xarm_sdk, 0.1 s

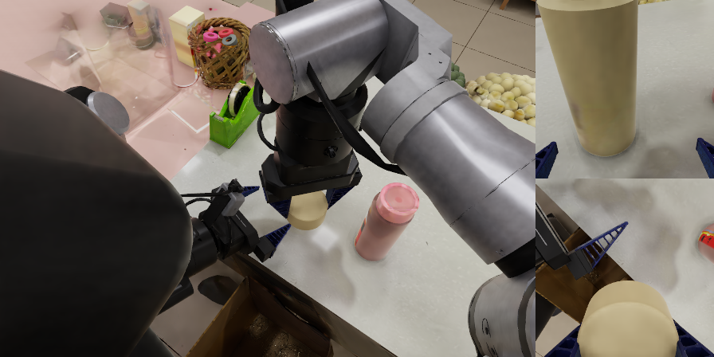R 343 -28 242, 3 4 -100, 83 -56 0, 61. L 375 68 87, 96 -16 -25, -16 -99 -1, 102. Camera 110 -165 716, 41 38 -83, 68 -74 0
right.set_servo_cartesian([343.5, -28.2, 241.9, -179.9, -2.9, 55.8])
right.set_gripper_position(502)
left.set_servo_cartesian([375.2, 68.2, 87.4, -178.6, -75.7, -10.7])
left.set_gripper_position(841)

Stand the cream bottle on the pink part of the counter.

right.set_servo_cartesian([368.0, -7.1, 241.0, -179.9, -3.0, 57.4])
right.set_gripper_position(170)
left.set_servo_cartesian([377.1, 90.6, 84.0, -177.8, -80.1, -8.9])
left.set_gripper_position(850)
